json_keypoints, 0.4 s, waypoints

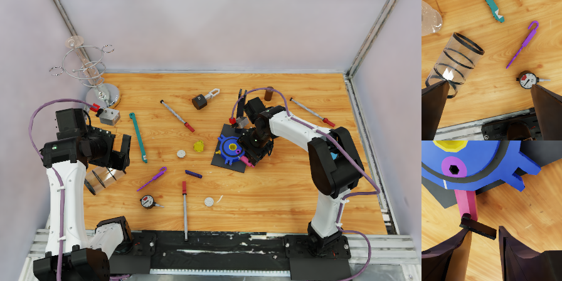R 295 -131 44, 5 21 -98, 71 -69 -11, 31. L 218 325 205, 55 -15 -82, -26 -97 1, 93. Camera -163 7 962, 50 3 -86, 2 -100 -2
{"right": {"points": [288.3, -156.3, 160.8, 276.3, -113.6, 46.3, 313.0, -149.2, 40.8]}, "left": {"points": [151.8, 343.1, 303.1, 203.2, 270.3, 204.8, 232.4, 379.6, 204.3]}}

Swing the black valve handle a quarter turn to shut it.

{"right": {"points": [296.2, -154.3, 161.4, 290.9, -109.1, 47.4, 327.4, -145.4, 43.0]}, "left": {"points": [152.0, 343.7, 302.3, 203.5, 271.2, 203.9, 232.3, 380.7, 203.4]}}
